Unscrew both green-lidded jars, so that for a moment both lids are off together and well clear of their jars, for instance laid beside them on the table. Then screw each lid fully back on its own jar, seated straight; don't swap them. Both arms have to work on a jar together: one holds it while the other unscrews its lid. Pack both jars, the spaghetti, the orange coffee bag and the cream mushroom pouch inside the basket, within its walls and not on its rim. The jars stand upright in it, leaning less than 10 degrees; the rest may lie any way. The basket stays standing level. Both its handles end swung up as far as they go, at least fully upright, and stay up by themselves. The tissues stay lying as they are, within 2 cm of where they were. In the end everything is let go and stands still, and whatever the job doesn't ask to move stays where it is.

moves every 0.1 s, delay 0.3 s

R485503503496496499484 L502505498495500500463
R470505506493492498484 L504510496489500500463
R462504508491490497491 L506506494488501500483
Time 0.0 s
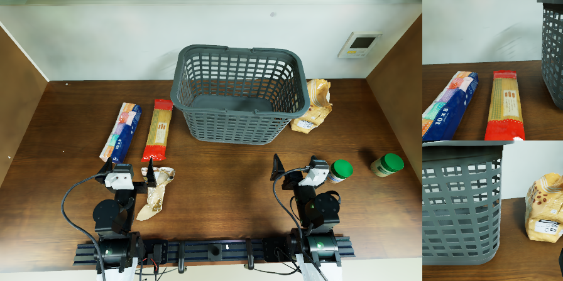C561 R571652325498508600600508501119 L445649321498504600600500502119

R465496508493493496500 L504494493490500500500
R467489509495495497500 L503487492492499500500
R466489509496496497500 L504488492492499500500
R478487508 L502486495496499499500
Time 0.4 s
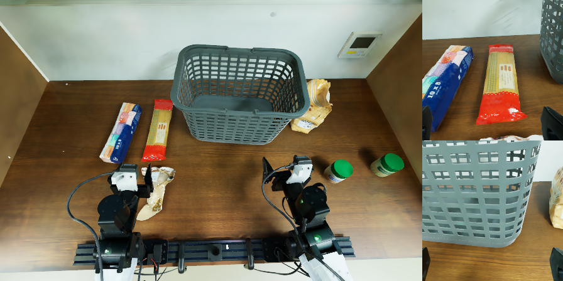C561 R558659327484522596599505516103 L447658319500524597600500500083

R477487508499500499500 L501487495496498499500
R472487509498499500500 L502490493494498499500
R462488510497496500500 L504492492492499499500
R473487509 L501487496496498499500
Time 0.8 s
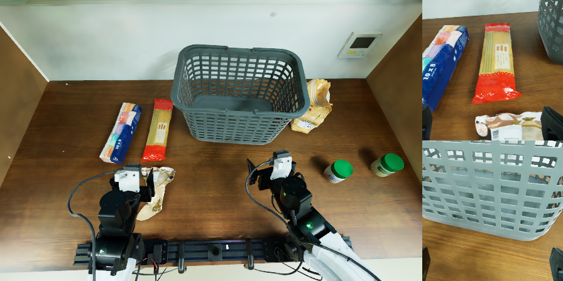C561 R547661328478532592597502523103 L448661316501537593600500499083

R472487508499498501500 L501487496496498499500
R467488509499498501500 L502490494493498499500
R457488510498496501500 L504492492491499499500
R469489508 L502488496496498499500
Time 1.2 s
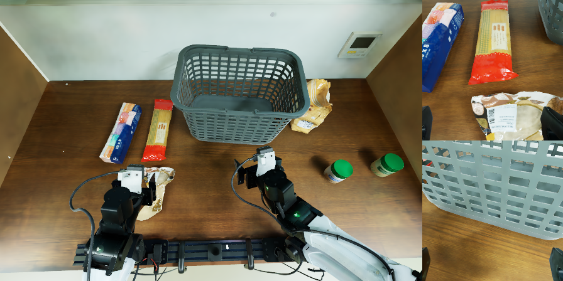C561 R537664329474540588596500529103 L449664313501549587600501499083

R468488509500498502500 L502488497496498498500
R464489509499498501500 L503490495494498499500
R455491510498496501500 L505493493491499499500
R466490508 L504489497495499498500
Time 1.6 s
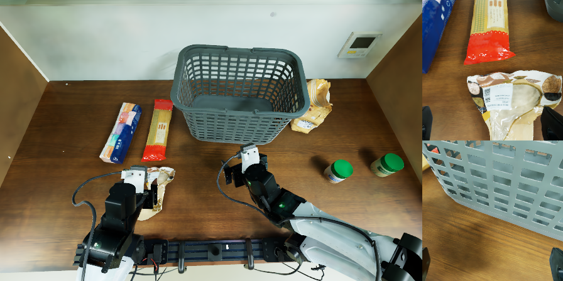C561 R526666330470546583594498535103 L451667309501561579600501498083

R467493507499498501500 L503489498496498498500
R462493508498498501500 L504491496494498498500
R454494509497497501500 L506494494491499499500
R465493508 L505491498495498499500
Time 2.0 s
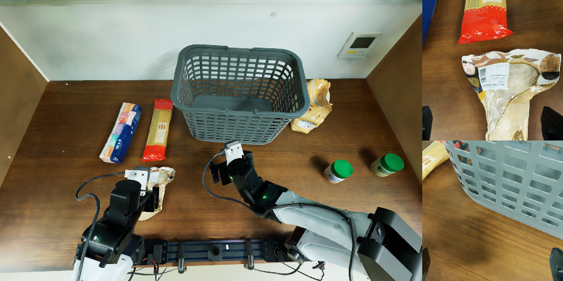C561 R515668332467552579592498540103 L452670306501571570600501498083

R465494507499498501500 L505491499495498498500
R461496507498497500500 L505492497494498498500
R453497508497496500500 L507494495491498499500
R464495507498497502500 L508492498495499498500
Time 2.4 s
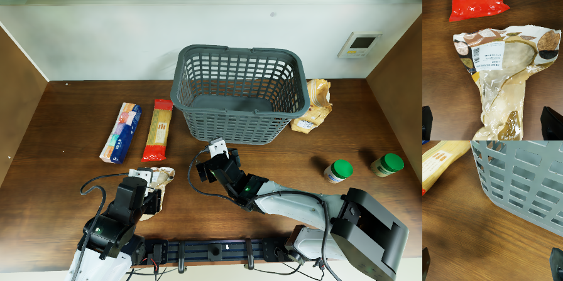C561 R505670333465556575590498543103 L453673302501580561600501497083

R462495507497496502500 L506488503
R458496507496496502500 L503486506503498498500
R449497508495495502500 L503485507504499498500
R460496505497496503500 L503486507504500498500
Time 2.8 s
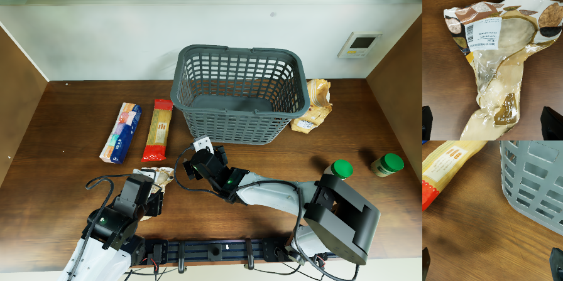C561 R494673336465560572589497546103 L454675299500587550600502497083

R460495507496496503500 L503486507504500498500
R457495510495497502500 L503489505503500499500
R449494514494497503500 L502493503
R460493509496497504500 L501497501
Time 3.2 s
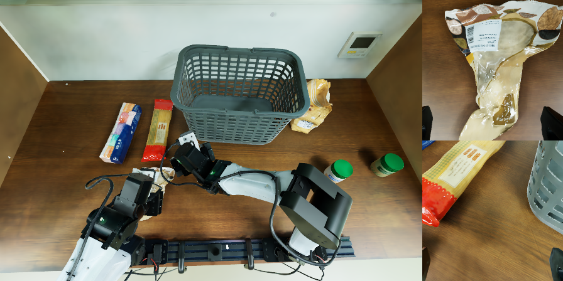C561 R482675338464566566587498549103 L454674300500586551600501498083

R462492511495499504500
R460491515494501503500
R453490522494503505500
R464490517496503505500
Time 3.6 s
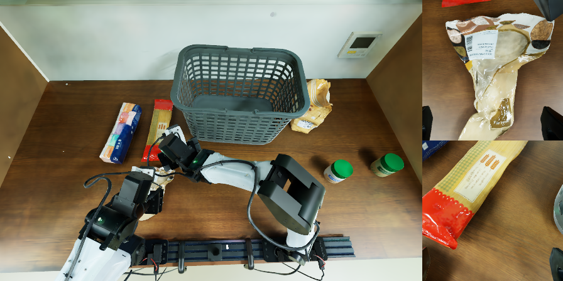C561 R472676343464571561586500551103 L455672300501585553600500498083

R469490521496508506500
R472490524496512505500
R471490528497514506500
R482492521499511505500
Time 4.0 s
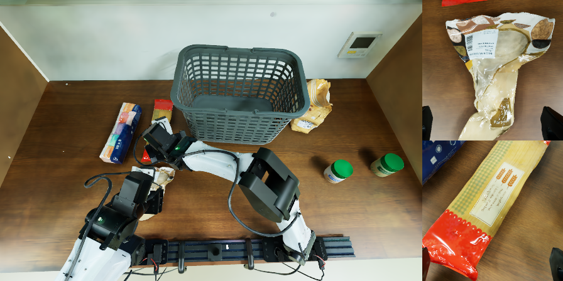C561 R461676348466575557588503548103 L455672300501585553600500498083

R488491521501514505500
R492490521502515503500
R492490524503516504500
R494493521503515503500
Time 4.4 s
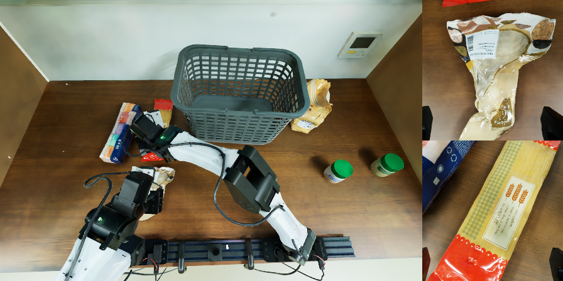C561 R454676353470577556592508539103 L455672300501585553600500498083

R497494518503514503500
R498493517504513503500
R500493516504513503500
R500493516504513503500
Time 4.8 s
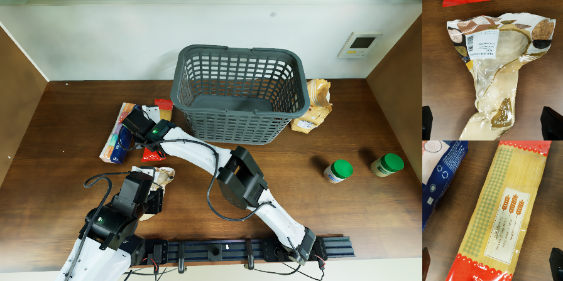C561 R452675358476577559596509527103 L455672300501585553600500498083

R500494516504513503500
R500494514504511503500
R500495511504508503500
R500494508504505502500
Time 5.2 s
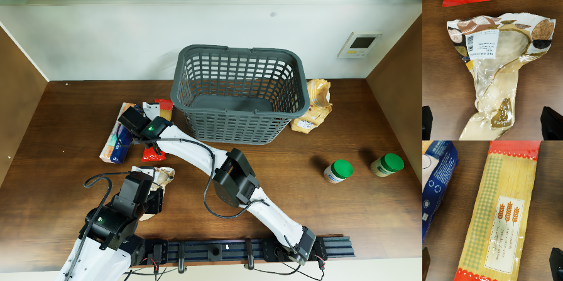C561 R452674361482577561598510517103 L455672300501585553600500498083

R501494507504504501500
R500494506503503501500
R500495506503503501500
R501497504
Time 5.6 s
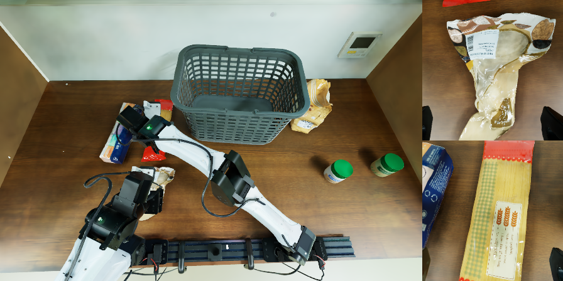C561 R451674363484576563599511511103 L455672300501585553600500498083

R501499502
hold
hold
hold
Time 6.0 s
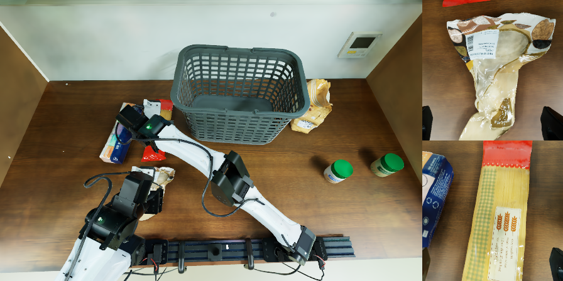C561 R452673364485574565599512509103 L455672300501585553600500498083

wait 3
R498513504
R496525509
R498540509499499498500
R502552509497499495500
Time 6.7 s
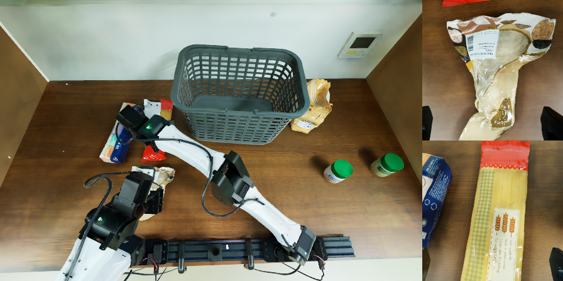C561 R451673365485574566599512509103 L455672300501585553600500498083

R505556505496498495500
R505553501497498495500
R505540496497497495500
R505529494497497495500
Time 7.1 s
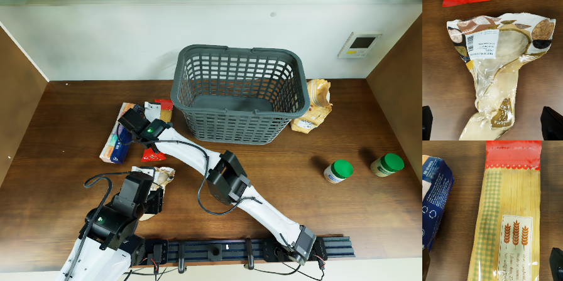C561 R449684369484572568599515508103 L455672300501585553600500498083

R504522494497497496500
R504517495497497496500
R504514495497497496500
R504513495497497496500
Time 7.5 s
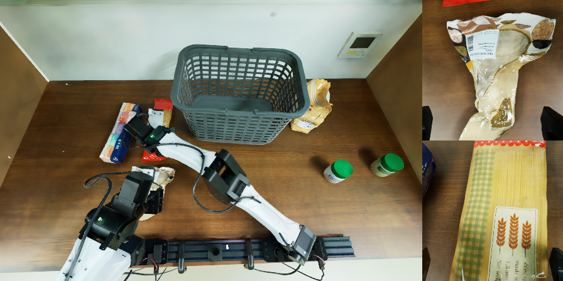C561 R449692370484572568599515507103 L455672300501585553600500498083

R504513495497497496500
R503513495497497496500
R503511495497497497500
R502508496498498498460
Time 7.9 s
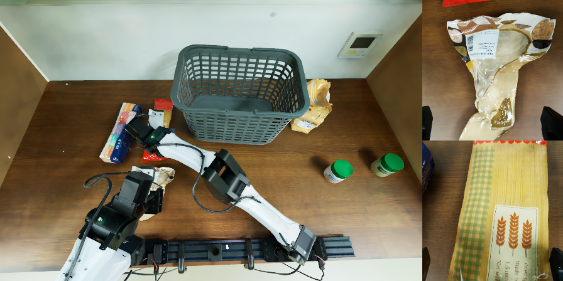C561 R449692369484572568599514507103 L455672300501585553600500498083

R501504498499499499460
R500498500500500500474
R500498499500500500480
R500498500500500500481
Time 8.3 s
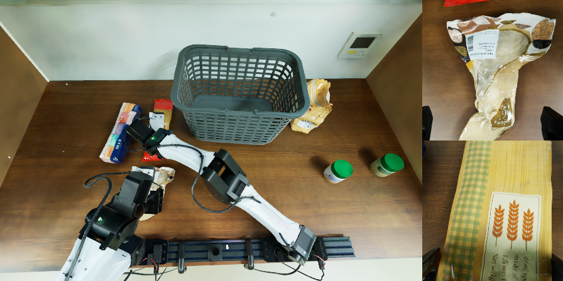C561 R450696368485574566599511509076 L455672300501585553600500498083

R500498500500500500481
R500492500
R500485500
R499469500
R497453502
R493455506503501505490
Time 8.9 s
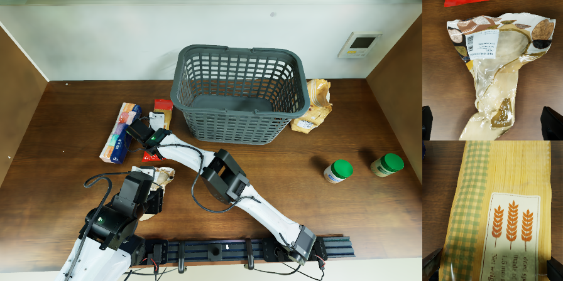C561 R450696368485574565599511509075 L455672300501585553600500498083

R488458511507501508490
R489459513509502508490
R491459514509503508490
R491459514509503508490
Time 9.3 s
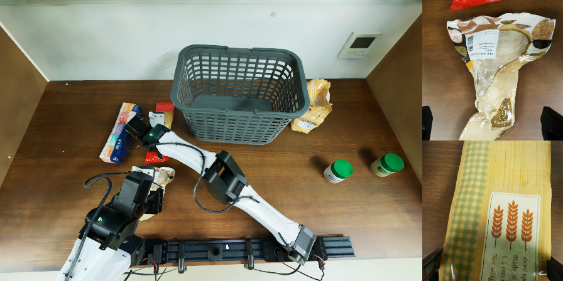C561 R452695365489580559599506511075 L455672300501585553600500498083

R491460514509503507490
R494463513509503506490
R497473510507503504490
R502485505504502501490
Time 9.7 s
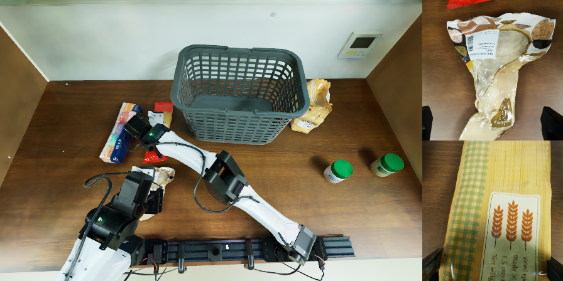C561 R451691365486579560599508511075 L455672300501585553600500498083

R502487503503501501490
R501488502
R501489500
R501487500
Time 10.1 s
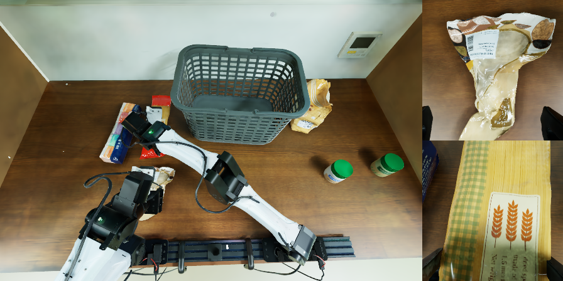C561 R450688368486576564599510510075 L455672300501585553600500498083

R499486500
R498487501
R499493501
hold
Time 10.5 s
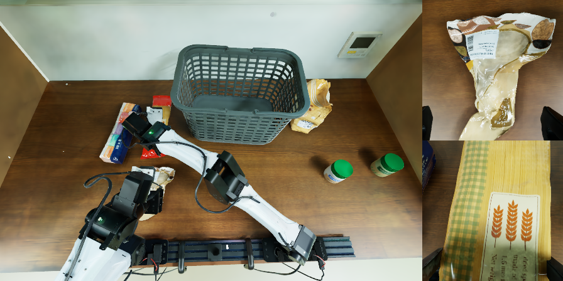C561 R450688368486575564599510510075 L455672300501585553600500498083

R500503499
R500504499
R500503499
hold
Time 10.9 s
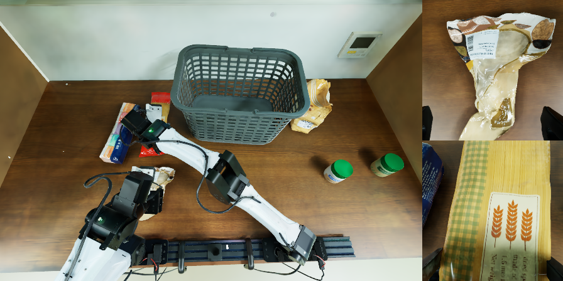C561 R450684368485574566599511510075 L455672300501585553600500498083

hold
R499487496501497499490
R498472492503495498490
R498459489504492497490
R498460493504494498490
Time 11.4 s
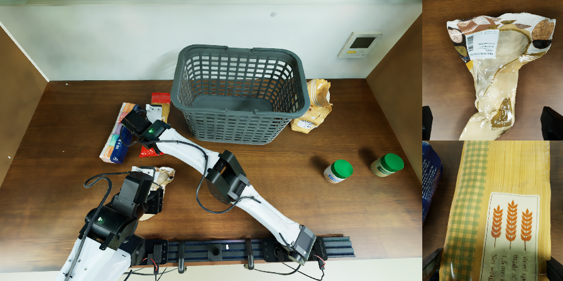C561 R450685368485574565599511510075 L455672300501585553600500498083

R497458489505492497490
R494460486505491497490
R493456482506489496490
R494465483505491496490
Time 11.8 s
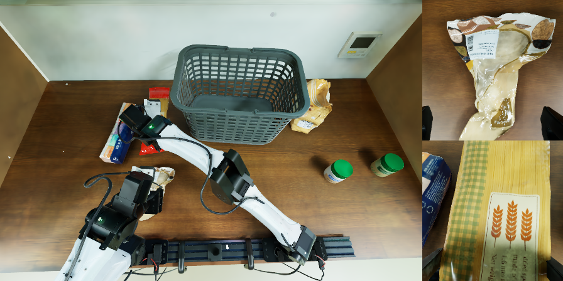C561 R451675367484573567599509514075 L455672300501585553600500498083

R495464483505491496490
R498466483505491495490
R499463482505490494490
R498469485505492496490
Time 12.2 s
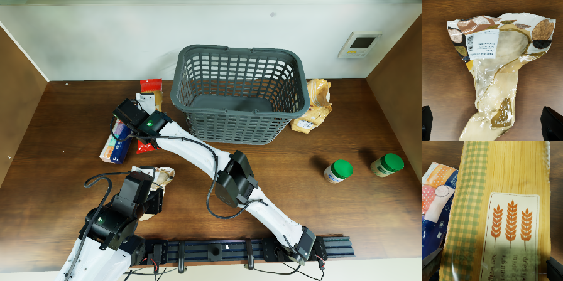C561 R450662364479570569597506523075 L455672300501585553600500498083

R499464485505491497490
R499459485506490497490
R502456483506489496490
R500467485505491496490
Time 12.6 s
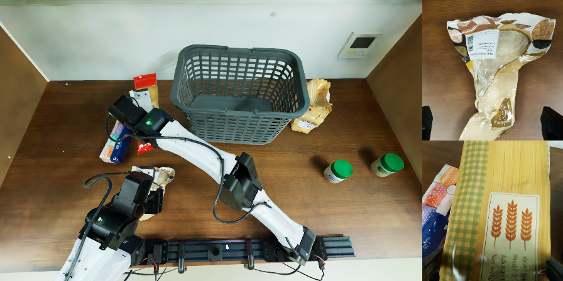C561 R451651360477568570595500532075 L455672300501585553600500498083

R502466486505490497490
R504464486505489496490
R508459484505488496490
R505468486503490497490
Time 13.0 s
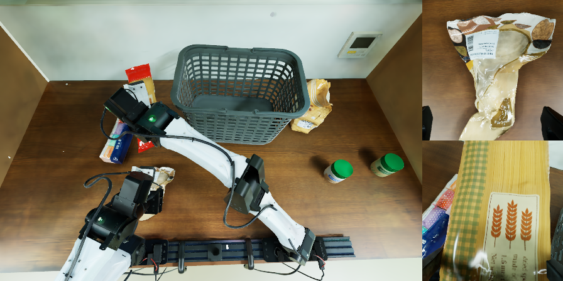C561 R453639357473565571592495539075 L455672300501585553600500498083

R508470489503489497490 L501509501500501500500
R512473492502488495490 L503518502500502500500
R517471493501486494490 L504527502500504500500
R512478494501488496490 L502528496497503501500
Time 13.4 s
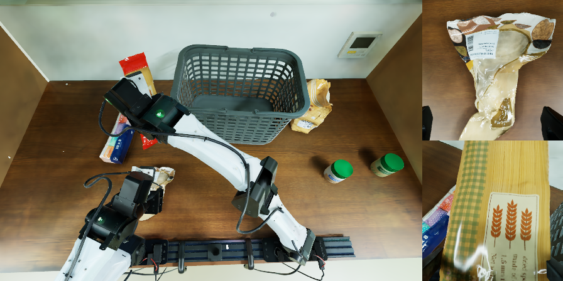C561 R457627354470562573588489545075 L455672301501585553600500498083

R516478503501489497490 L502530495496504501500
R522479506501489497490 L504531498497505501500
R528483508500487494490 L504536497497506501500
R519491505499489495490 L502530494496505501500
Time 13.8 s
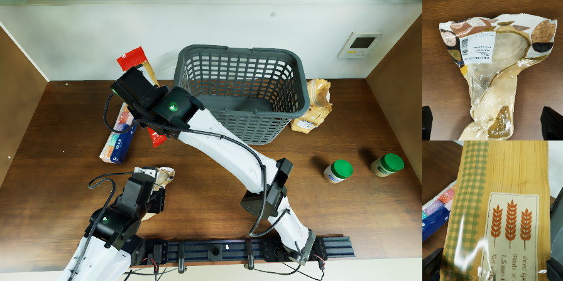C561 R464618353467562571583483553074 L456676303502583555600499497083

R519496506499488495490 L501531493496504501500
R520502508497487494490 L501534495497503501500
R522503508497485493490 L499541493496502501500
R514502505497487495490 L498534490496502501500
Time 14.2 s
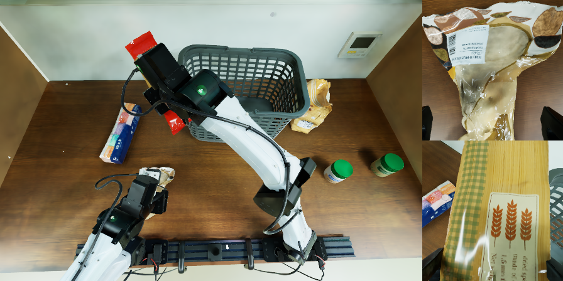C561 R476610357467562571579478557074 L457683304504583555600500494083

R517502506498487495490 L498524490496502501500
R519503508498487495490 L499517493498502501500
R522502509497485495490 L499516494
R514504506497487497490 L498516492497502501500
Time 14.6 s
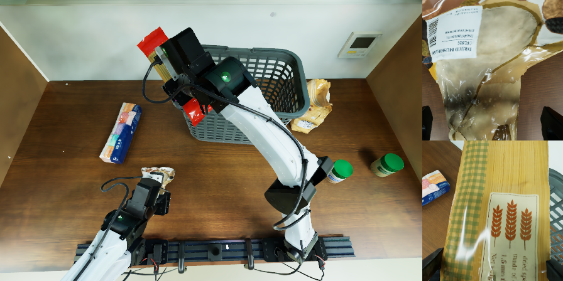C561 R485609361466565568574473562074 L457691303503584554600500494083

R515504508498487497490 L499514492497502501500
R516502509499486498490 L499511493497502500500
R520502509498484497490 L499511493
R511504505497485498490 L499511493
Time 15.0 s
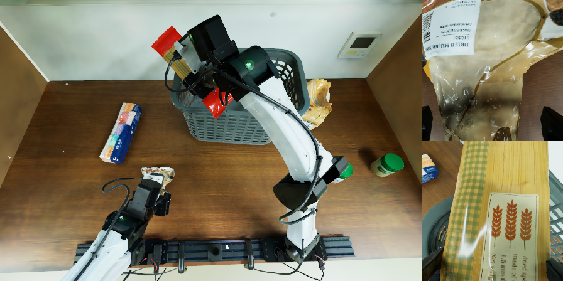C561 R497608366467568566568469566074 L457692303504584554600500493083

R513507507498486498490 L499510493
R514503510499485499490 L499508495
R518503511499483499490 L500504498
R509503507499485500490 L499502499
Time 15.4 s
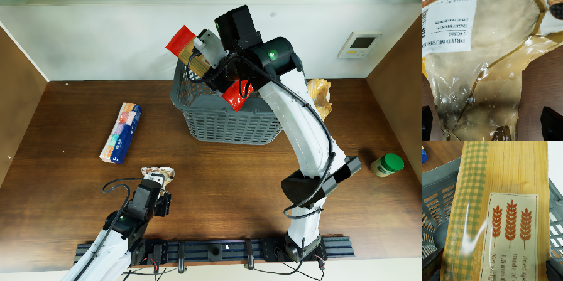C561 R509608369468570563562465570074 L458693303504584553600500492083

R510503510500484500490 L499502499
R511505511500483500490
R514508512499481500490
R506509511499484501490
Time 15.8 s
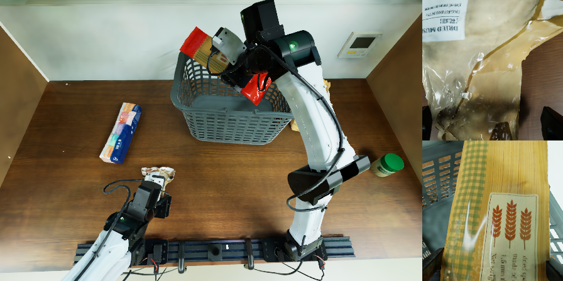C561 R520609374468572561556462574074 L458695302505585552600500491083

R504518514498483501490 L500499500501499500462
R502530517496481500490 L500499501501499500462
R503539519494478499490 L500500500500500500483
R499553521491478498490 L500500500500500500490
